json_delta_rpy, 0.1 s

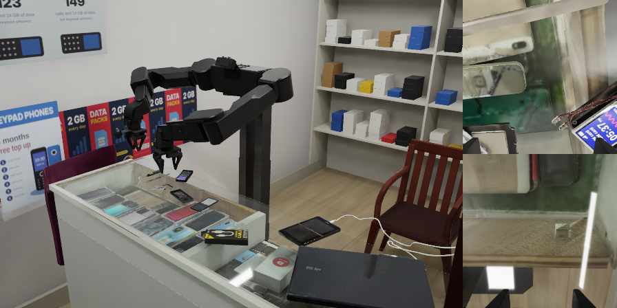R 440 -350 101, 0 0 -100, 1 -100 0, 35. L 450 -118 60, -2 0 -100, -98 21 2, 63. Base. Camera 1605 1243 772, -71 -62 -34, -66 75 0

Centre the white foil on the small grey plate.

{"right": {"grip": 0.36}, "left": {"position": {"x": 20.7, "y": 0.4, "z": 1.5}, "rotation": {"roll": -0.2, "pitch": -0.5, "yaw": 7.7}, "grip": 0.64}}
